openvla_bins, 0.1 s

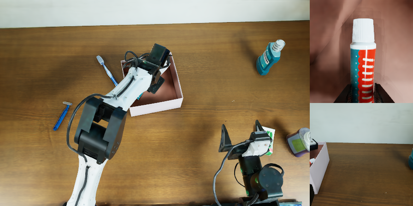R 253 69 762, -10 -89 44, 99 -9 5, 98. L -28 -86 986, -7 -1 100, 79 61 6, 20. Camera 907, 1 -37 -93

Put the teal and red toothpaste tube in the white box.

128 128 128 128 128 128 255 128 128 128 128 128 128 28
